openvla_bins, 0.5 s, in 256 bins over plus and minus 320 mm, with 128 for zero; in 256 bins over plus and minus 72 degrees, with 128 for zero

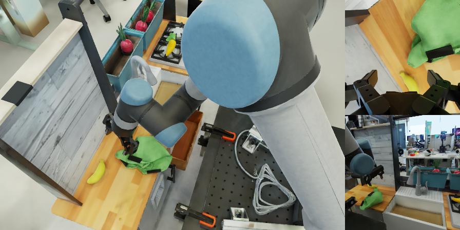R -188 94 851, -35 53 77, 67 72 -19, 85. Camera 1227, 0 -55 -83

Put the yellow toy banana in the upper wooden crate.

114 149 119 137 106 103 255
